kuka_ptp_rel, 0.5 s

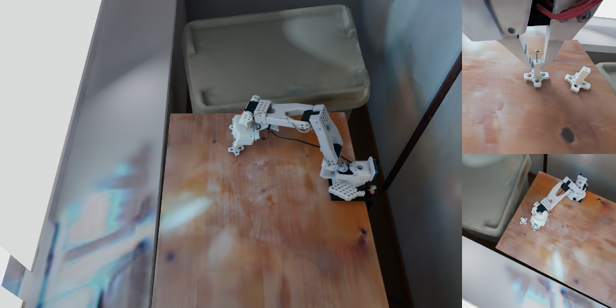R joints 21 30 -17 62 -60, 264 -109 38, 23 -9 -97, 9 -99 12, 10. Camera 267 555 915, 1 -58 -82, -100 -2 0

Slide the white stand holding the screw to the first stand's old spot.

PTP_REL {A1 0.71, A2 0.16, A3 1.79, A4 -2.47, A5 0.18}
GRIP(0.0)
